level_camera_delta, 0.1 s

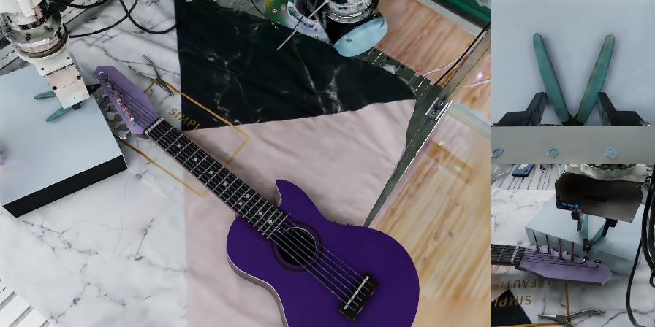R -304 682 502, 1 100 0, -55 0 83, 52. Camera 758, 5 88 47, 100 -6 0

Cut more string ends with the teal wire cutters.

R503495497502500498499
